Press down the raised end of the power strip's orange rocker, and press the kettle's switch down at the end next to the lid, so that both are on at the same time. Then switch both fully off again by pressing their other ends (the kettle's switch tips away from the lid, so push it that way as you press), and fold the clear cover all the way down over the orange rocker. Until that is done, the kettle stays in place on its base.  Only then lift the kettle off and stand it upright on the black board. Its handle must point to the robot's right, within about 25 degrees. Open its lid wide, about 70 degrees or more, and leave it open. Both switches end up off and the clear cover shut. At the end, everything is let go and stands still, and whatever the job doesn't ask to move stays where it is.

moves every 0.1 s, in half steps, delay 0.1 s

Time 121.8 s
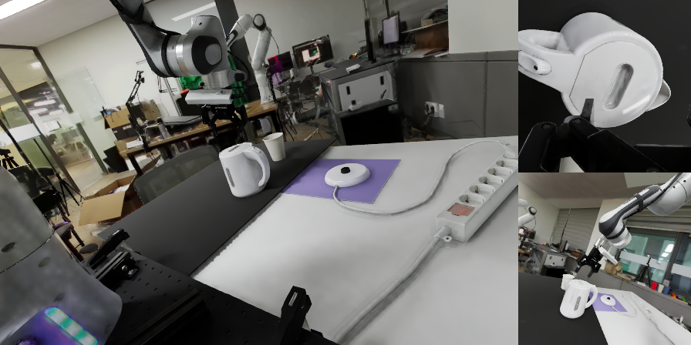C521 R460545461482596520409476534087e450418351

R477506525484536510500
R482506520489528508500
R482508518489524508500
R482510518489522508500
R482510518489524508500
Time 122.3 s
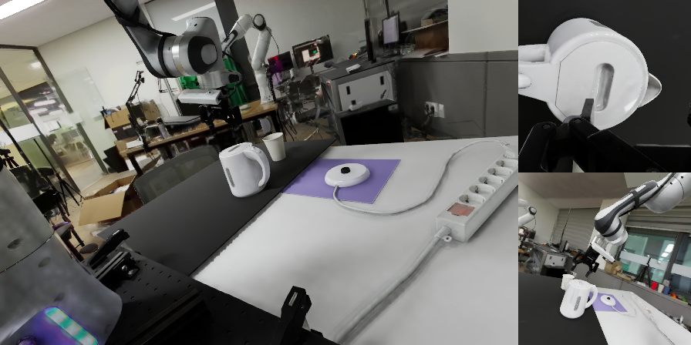C521 R458545463483597518416476549087e447419354

R482510520489524508500
R479512521489524510500
R482514518489520508500
R486514515492514507500
R491516514495510506500
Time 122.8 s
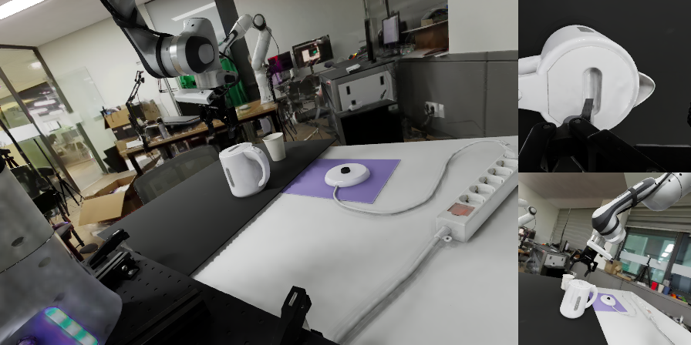C521 R455544465483597517422477558087e446419356

R493516510495506506500
R495516511495506506500
R493516510495506506500
R494514513496504505500
R495512511
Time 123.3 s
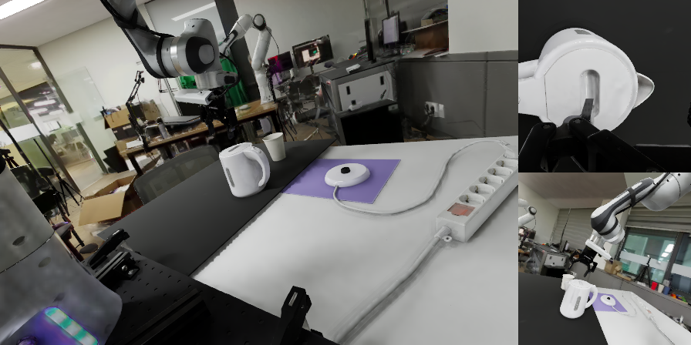C521 R455545465482597515424476561087e445420357

R497506507
hold
hold
R502496496
R502498496
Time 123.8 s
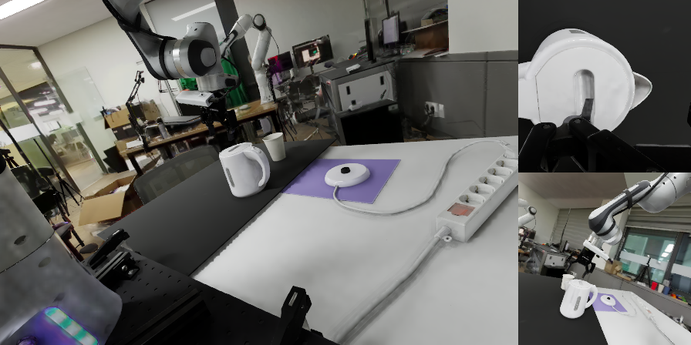C521 R454546467481597515425476561087e446421358

R500498496
R500498496
R500498496
R500498496
R500498496
R500498496
R498512495510496511500
R495524493518492522500
R496526494518492522500
R503532499516494517500
R501532507514496509500
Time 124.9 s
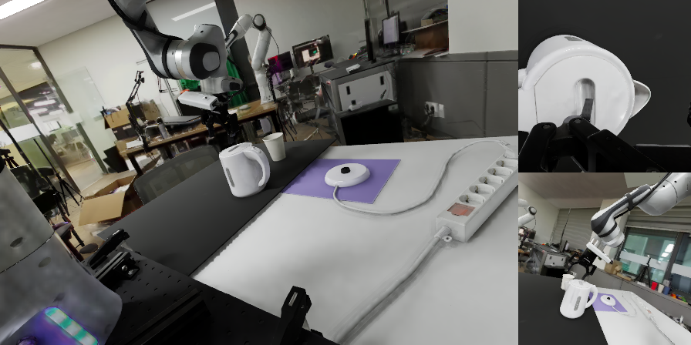C521 R454549464472594518426467559087e449422357

R494524513511496505500
R490522515510496503500
R490518515508496502500
R495518515508498502500
R497520516509498500500
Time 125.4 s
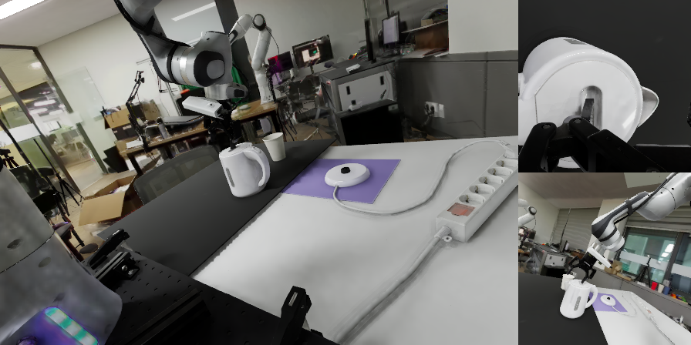C521 R453553464470594519426465558087e452424358

R496522518509498500500
R496524518509498500500
R497520516507498499500
R498518514507498499500
R500514513506498501500
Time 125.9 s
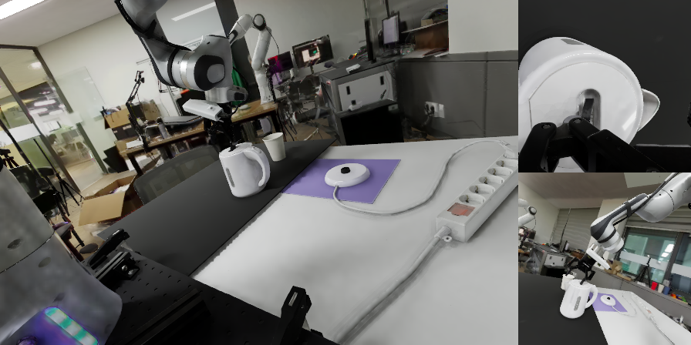C521 R452554465470593520427464558087e453425358

R501512512506498501500
R504512511507498499500
R504512511507498499500
R502510510
R502508505
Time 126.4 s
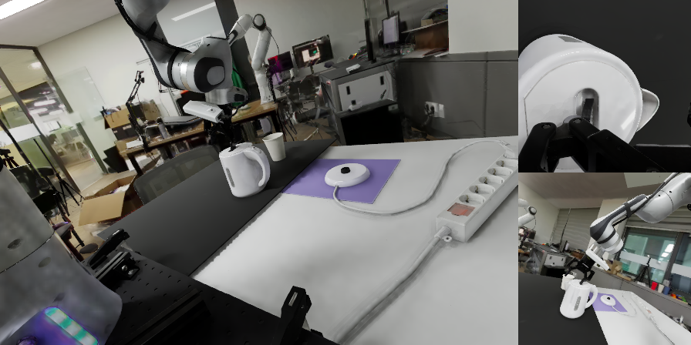C521 R453555466470593522426463557088e453426359

R501504503
R501504503
R500504500
R500504500
R500504500
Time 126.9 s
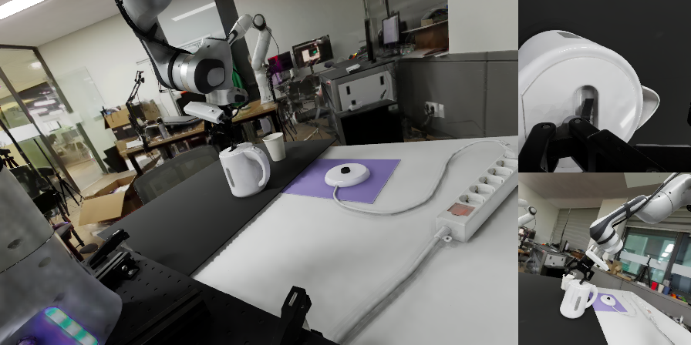C521 R453555467470593522426463556088e453426359

R500504500
R500504500
R498506499
R498506499
R498506499
R497502501505500509500
R495496502510500516500
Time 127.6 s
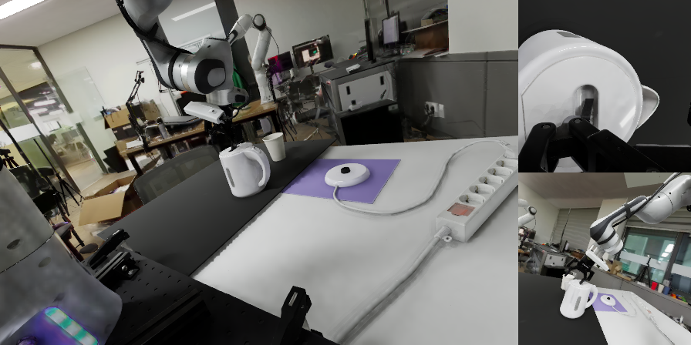C521 R453555467470592523426462556088e455427358

R495494502514500522500
R493492501517500524500
R491490500519498525500
R491488500520498527500
R492486498520498527500
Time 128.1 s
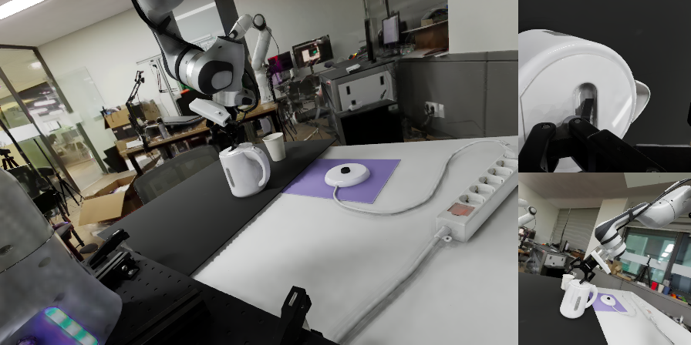C521 R453552467457584533433446551088e463429353

R492484498522498528500
R493482497523496531500
R494480495524496534500
R495478493526496534500
R495476493525496536500
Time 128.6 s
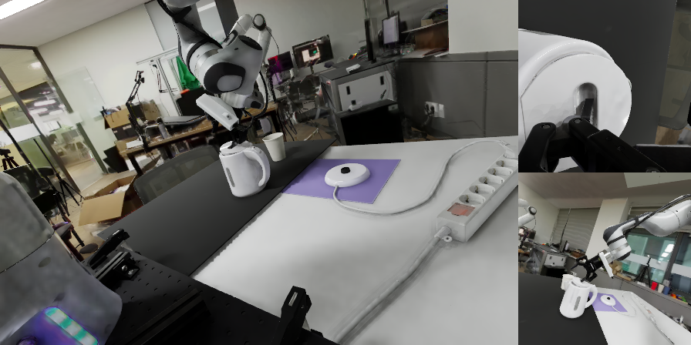C521 R454547467443569545445428543088e474434344

R496476489527494537500
R497474488527494537500
R500472487527494540500
R501470485528494542500
R506470483522494533500
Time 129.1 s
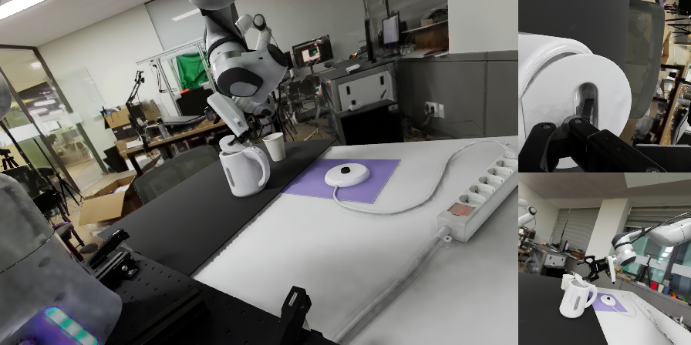C521 R457540465431547555463412529088e484443333

R510468478516494523500
R512472479503494508500
R516474476492494494500
R509484482480494477500
R499494484468492465500
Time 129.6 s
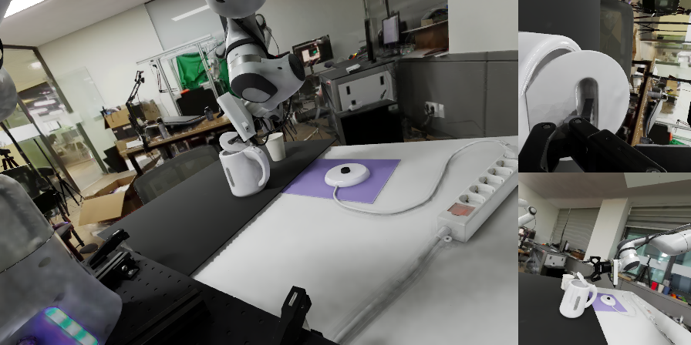C521 R461537463428537559470407522087e487447329

R492504485458492453500
R487516485451494445500
R487520485448494442500
R493518483449496440500
R501514479449498440500
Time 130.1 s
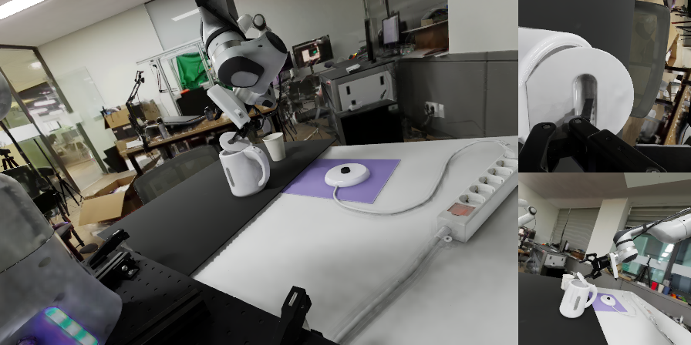C521 R458540464438562548450422537087e477435337

R509510478451500441500
R514506476453502442500
R518502477455502441500
R520496481457504442500
R521492484459504443500
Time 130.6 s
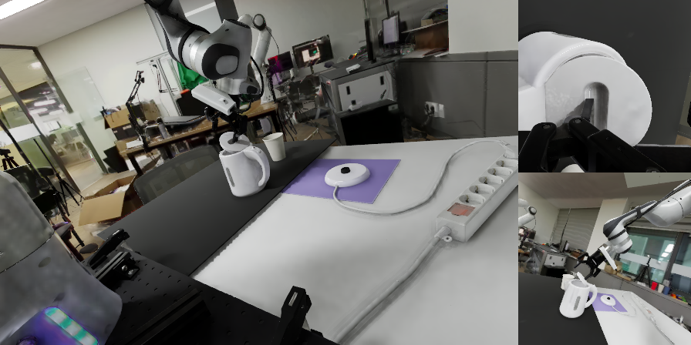C521 R458545462460588527429452551087e460424349

R521488488461504443500
R521486488460504445500
R522492486459506447500
R524496487463506449500
R522492491471506459500
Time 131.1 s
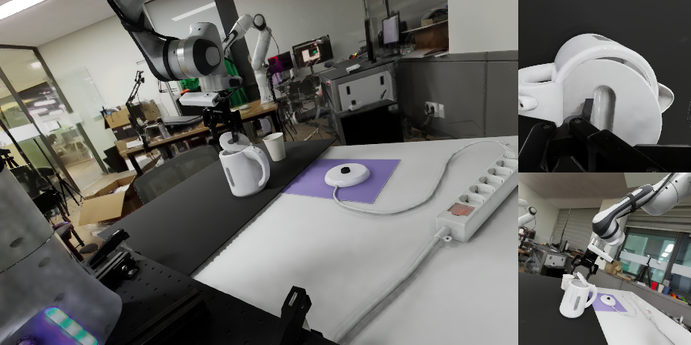C521 R458549461488599507419486557087e447421358

R523492493476506466500
R524492496481506471500
R526496497483506474500
R525498499485506475500
R521498501485506475500
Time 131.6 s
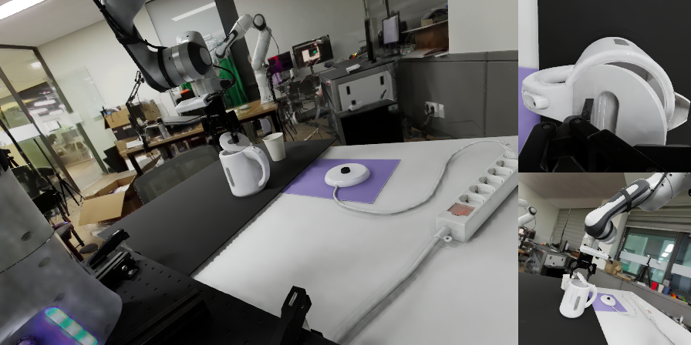C521 R459553460501600497418503558087e442423363

R520496501485506475500
R518490504488506479500
R518484504491506482500
R518478504494506486500
R521476503494506486500
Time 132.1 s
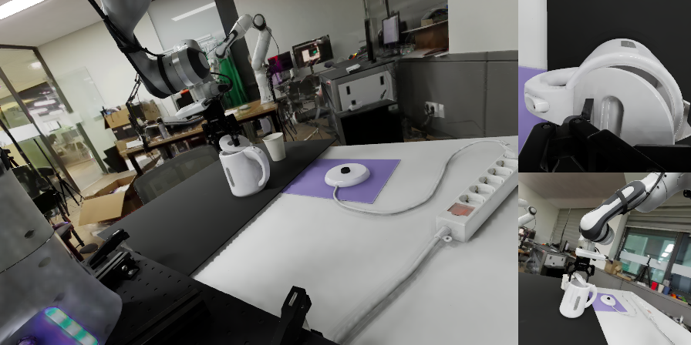C521 R459556460506600492419510557087e440425366

R519474502495506487500
R519474502495506487500
R512476503496506489500
R506482501497504492500
R504488497
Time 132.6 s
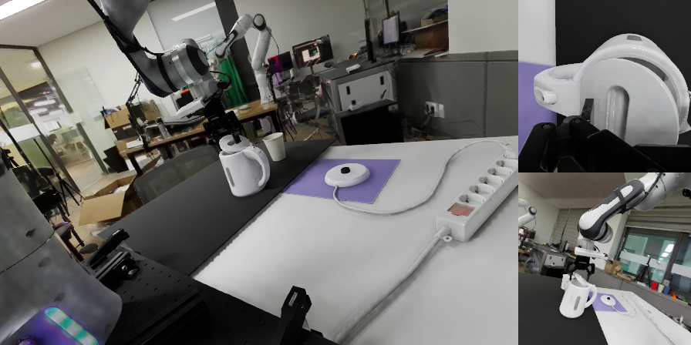C521 R461553461511599490421515559087e439425366

R503492495
R501496494
R501498494
R498498495
R498500495
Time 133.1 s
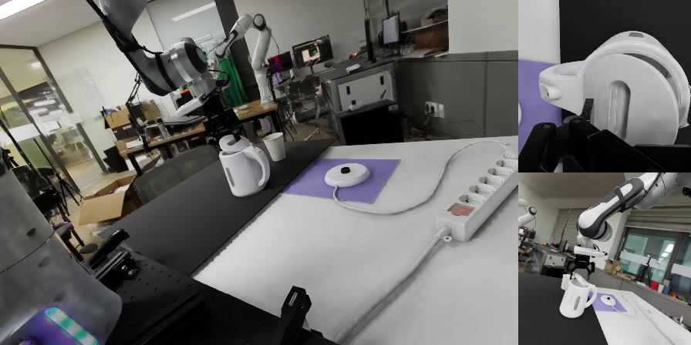C521 R461552461513599490421516560087e438425366

R498500495
R498500495
R498500495
hold
hold
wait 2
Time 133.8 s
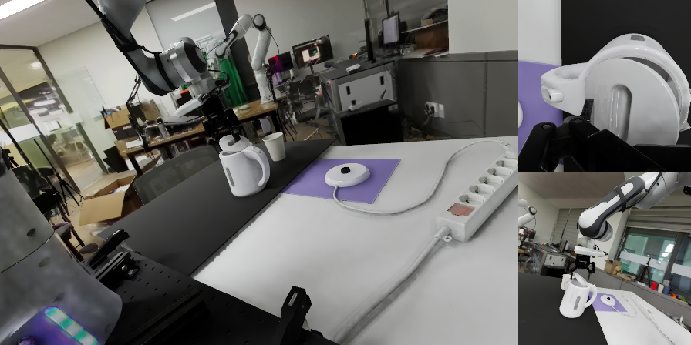C521 R461552460513599489421517559087e438424365

hold
R512492494
R523482484503500504500
R530466479505500504500
R531452477505498507500
R527446475508498511500
R523444475507498512500
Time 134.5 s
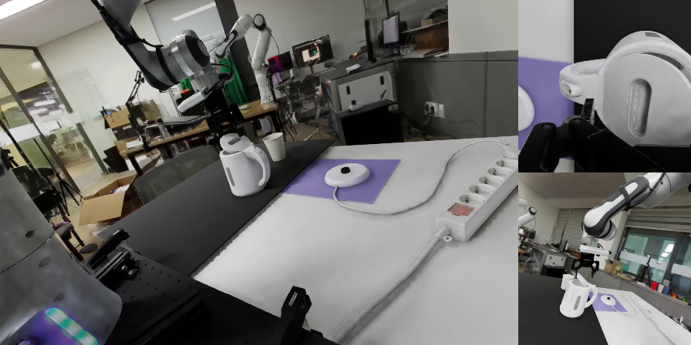C521 R467547457512599490422516560087e439421362

R526448473507498512500
R530454470507498512500
R525466472507498512500
R518474477506498510500
R510482485506498510500
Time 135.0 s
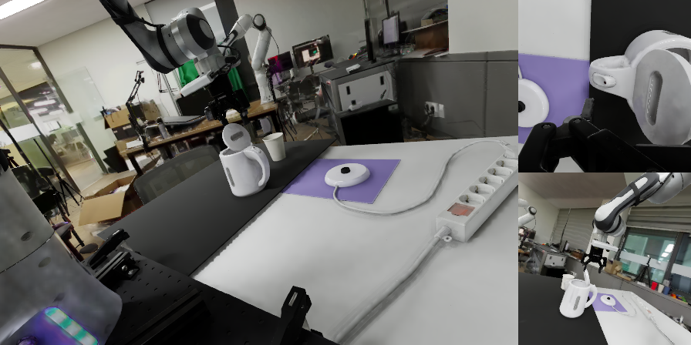C521 R475538451508599493421511561087e440416355

R501490494505498507500
R497494496505498507500
R498494499507498508500
R501494498506498510500
R505492498506498510500
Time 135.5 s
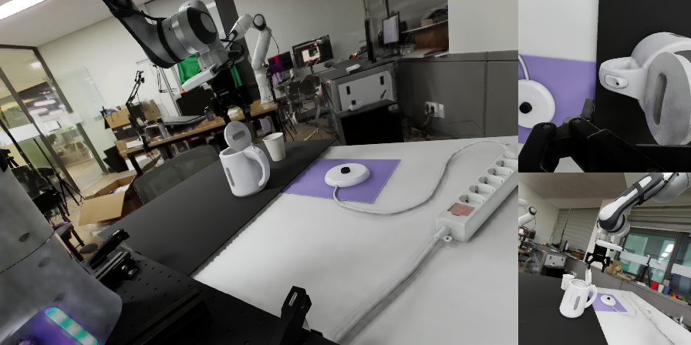C521 R476537448507600494421509561087e440414353

R504492500505498507500
R501494503505498507500
R495496506506498505500
R491498509506498505500
R491498509505498504500
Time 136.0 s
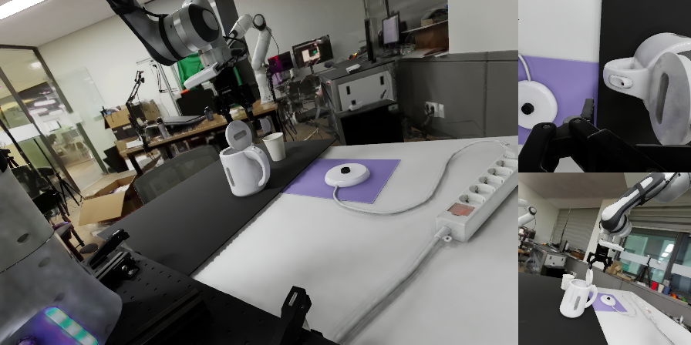C521 R478536447506600494421508561087e440413351

R494498508505498504500
R497498507505498504500
R497498505
hold
R496500503
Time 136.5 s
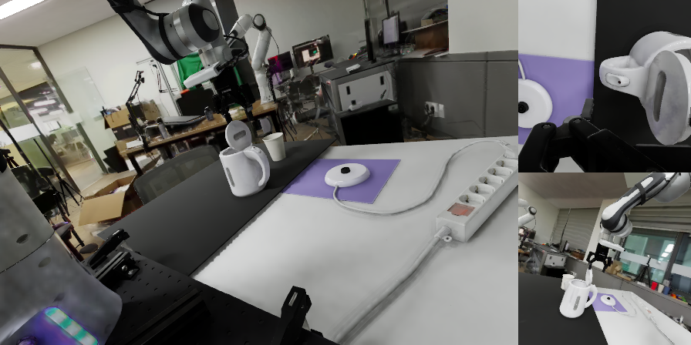C521 R477536448504600497420505560087e440413351

hold
hold
hold
R490492506
R482482514
R480458515501500503500
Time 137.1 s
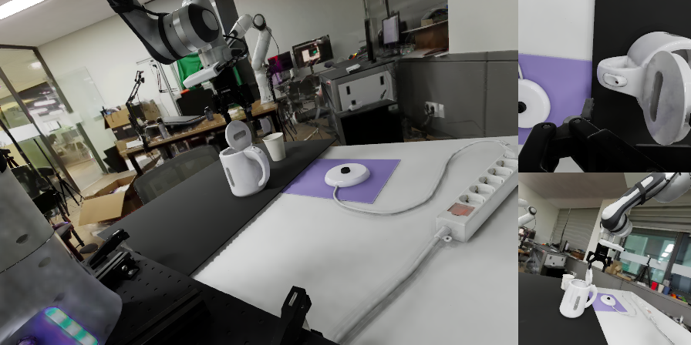C521 R476536449504600497420505560087e440413350

R482436514
R492410507502502505500
R498394499501500507500
R502418496499500506500
R503448493
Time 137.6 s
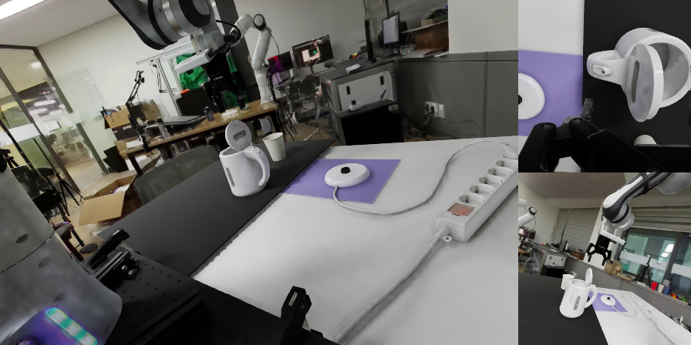C521 R474522451501600501420500560087e437410347

R503480495
hold
R499504497494500504500
hold
hold
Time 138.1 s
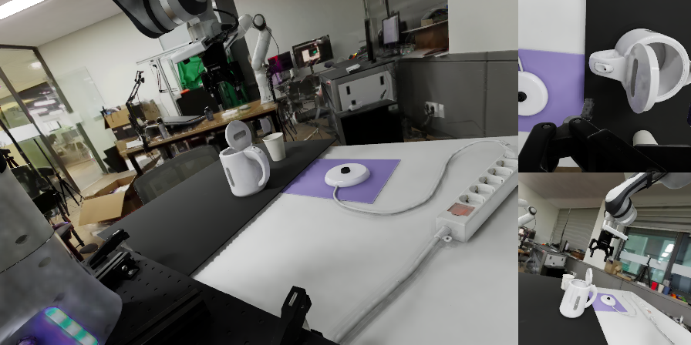C521 R474519450500600500420500560087e436408345

R504500506
R503500508
R503502508
R500502504
hold
